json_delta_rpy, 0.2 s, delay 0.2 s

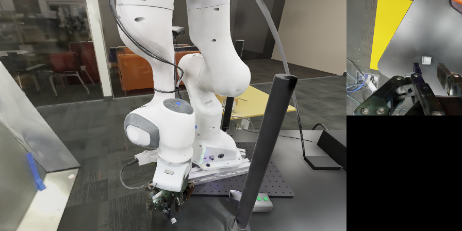R 120 233 49, 5 5 -100, -86 -51 -6, 30. Camera 114 581 556, 1 -88 -47, -100 -1 0

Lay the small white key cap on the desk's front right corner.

{"arm": {"position": {"x": -1.2, "y": 0.5, "z": -5.5}, "rotation": {"roll": -0.3, "pitch": 0.6, "yaw": 0.0}, "grip": 0.35}}
